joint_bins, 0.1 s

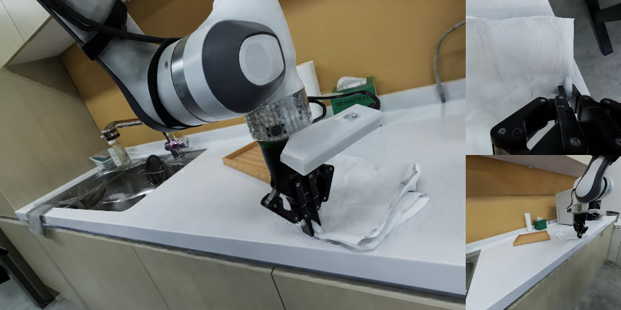R joints 0 11 -3 -141 3 152 -68, 482 -31 20, 0 0 -100, -89 47 0, 9. Camera 162 -199 294, 73 61 -31, 51 -79 -34

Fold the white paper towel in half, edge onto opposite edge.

127 127 128 130 128 125 128 0
